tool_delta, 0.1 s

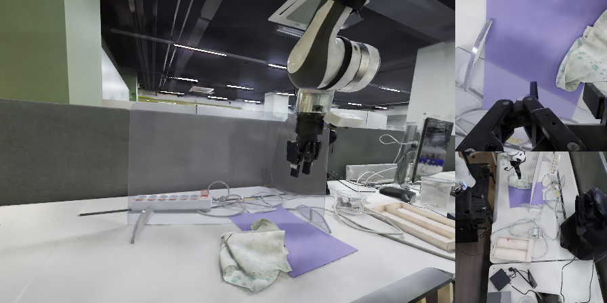R 219 111 533, -3 99 11, -80 4 -59, 55. Camera 330, 1 12 99, 100 -5 0

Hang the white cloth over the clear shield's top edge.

R481512536496494492493
